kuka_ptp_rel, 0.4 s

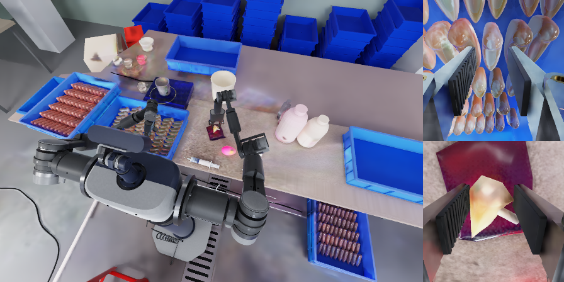R joints -31 92 57 -54 27 99 8, 616 -124 59, 11 5 -99, 35 -94 -1, 39. L joints -126 -89 148 -108 -35 143 15, 395 287 95, -8 33 -94, -100 -5 7, 29. Camera -135 -289 1122, 50 13 -85, 26 -96 1

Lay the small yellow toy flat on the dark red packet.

R: PTP_REL {A1 -0.27, A2 0.37, A3 -0.13, A4 1.46, A5 -0.34, A6 -1.50, A7 -0.34}
R: GRIP(33.9)
L: GRIP(29.0)
